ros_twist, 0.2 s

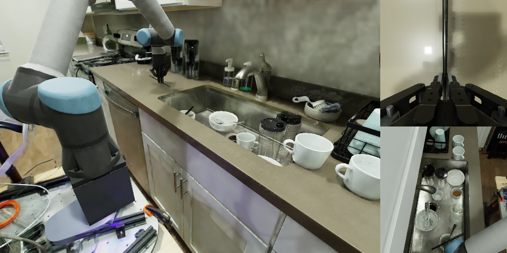R 520 489 45, 0 0 -100, 100 0 0, 6. Camera -41 -499 362, 54 68 -50, 78 -63 0

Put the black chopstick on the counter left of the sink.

twist: {linear: {x: 0.001, y: 0.001, z: -0.037}, angular: {x: 0.00, y: 0.00, z: 0.00}}
gripper: {position: 0.000}
